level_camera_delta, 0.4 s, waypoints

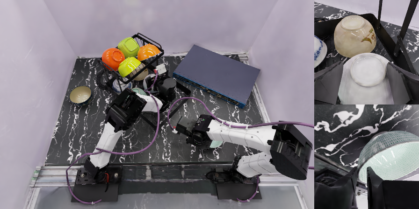R 210 793 252, 18 97 18, 47 -24 85, 15. L -44 748 621, -49 3 87, 87 1 49, 70. Camera 850, -2 86 51, 100 2 0

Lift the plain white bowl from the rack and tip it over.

R497501500500500502499 L503504502501502498499
